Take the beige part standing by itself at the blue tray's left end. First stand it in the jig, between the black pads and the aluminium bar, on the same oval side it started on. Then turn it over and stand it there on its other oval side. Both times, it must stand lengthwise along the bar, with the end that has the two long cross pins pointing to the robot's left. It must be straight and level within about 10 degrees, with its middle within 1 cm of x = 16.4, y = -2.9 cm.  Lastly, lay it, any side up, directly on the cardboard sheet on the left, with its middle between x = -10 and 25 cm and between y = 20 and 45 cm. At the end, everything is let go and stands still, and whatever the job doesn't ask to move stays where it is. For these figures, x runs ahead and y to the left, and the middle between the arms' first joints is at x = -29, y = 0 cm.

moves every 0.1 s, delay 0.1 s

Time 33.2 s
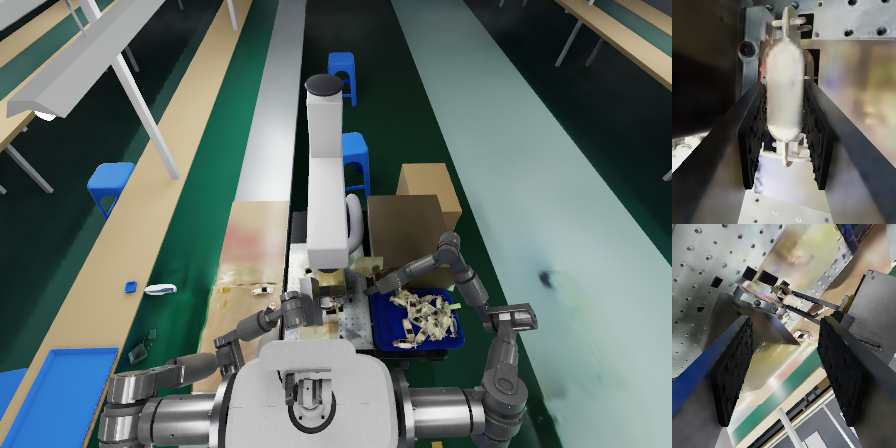C551 R529764386434575502441449438037e631756355 L489801389528590534511532406019e409776341

L507508506507499508500e523503488
L505509505504499506500
L504508506502500504500
Re490508499 L502504504
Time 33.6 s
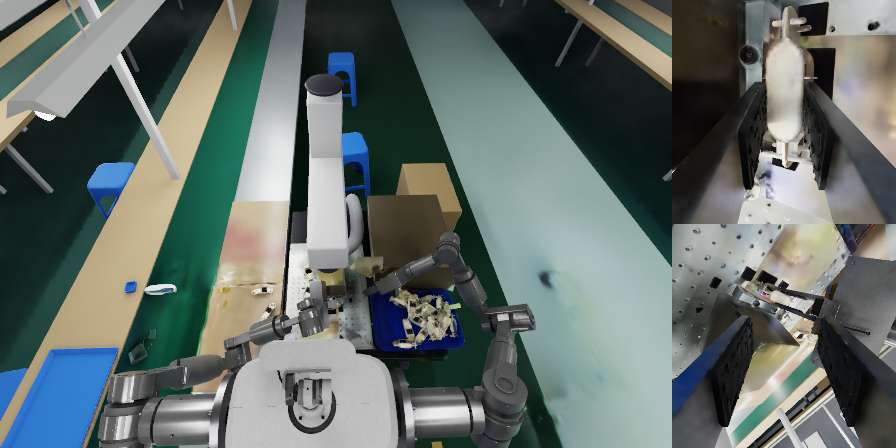C551 R529764386434575502441449438037e629757354 L492806392516590541508540409019e416776339

Re491506500 Le504504492
Le504505492
hold
hold
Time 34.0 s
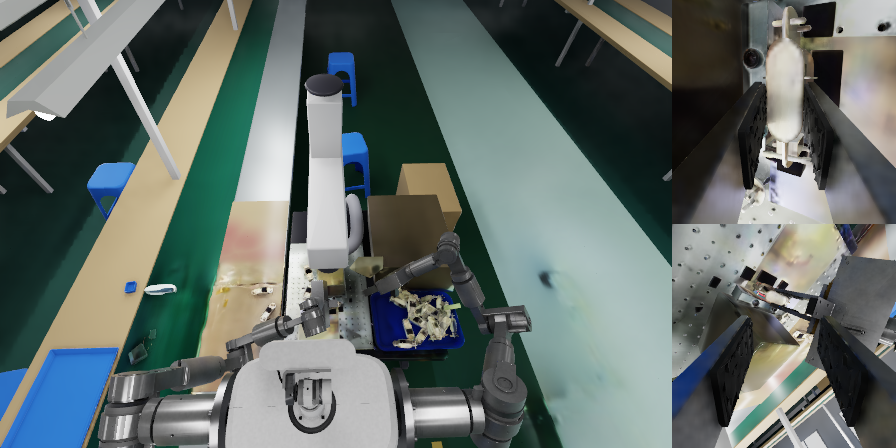C551 R529764386434575502441449438037e627759354 L492805393516589542508541409019e418776338

hold
L500501501
hold
L500502501501500499500
L500502502e504507488
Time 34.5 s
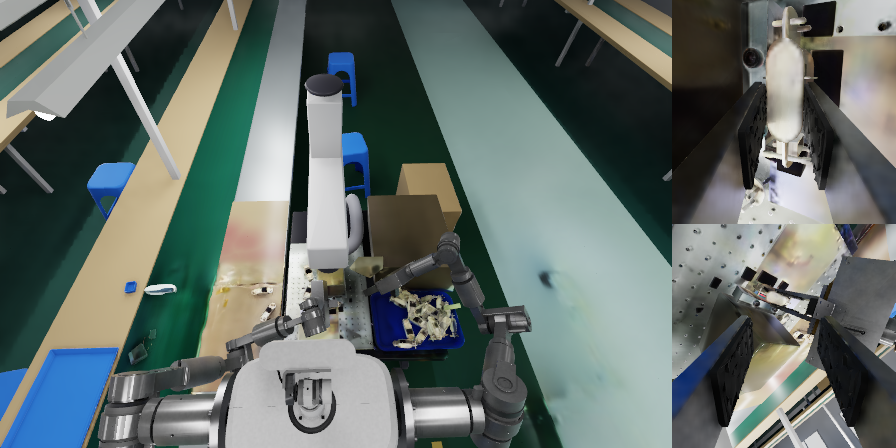C551 R529764386434575502441449438037e627759354 L492805393517589542508541409019e418776338

L500502502e507507487
L501503500
L500502501
L500502501
